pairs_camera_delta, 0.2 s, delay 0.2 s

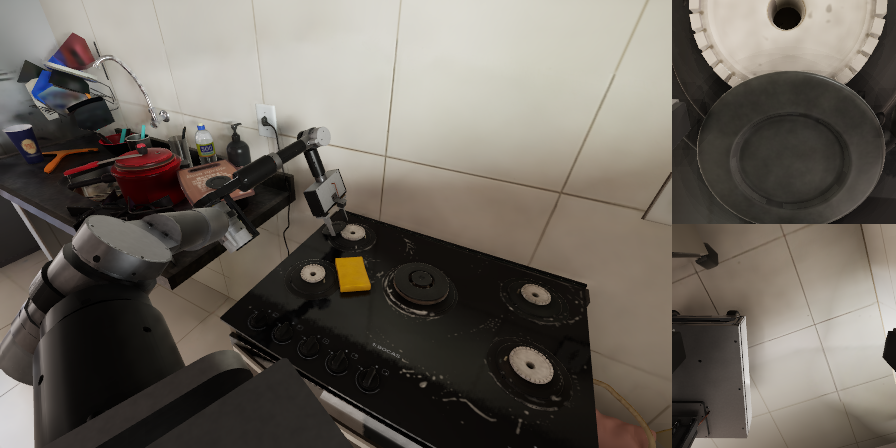R 566 516 169, 2 81 59, 63 45 -63, 82. L 10 1 1047, 33 84 42, -46 54 -71, 82. Base. Head 51 34. Camera 623, 1 -83 -56

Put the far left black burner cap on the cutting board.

R: rotation rx=+0.0 ry=+0.0 rz=-0.1 | L: position x=+1 y=+3 z=+2 rotation rx=+0.1 ry=+0.3 rz=+0.1 grip=-18 | base forward=+0 left=+0 turn_left=+0.0 | head pan=-0.1 tilt=-0.1
